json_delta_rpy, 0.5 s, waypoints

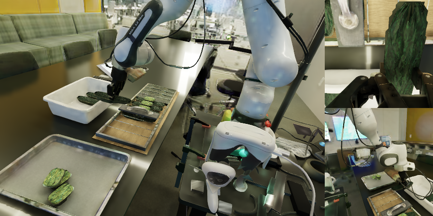R 611 42 146, 19 8 -98, -10 99 6, 41. Camera 123 716 586, 28 -82 -50, -92 -38 12

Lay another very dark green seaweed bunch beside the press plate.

{"arm": {"position": {"x": -108.0, "y": -20.8, "z": -38.9}, "rotation": {"roll": -3.0, "pitch": -0.5, "yaw": 0.1}, "grip": 0.01}}
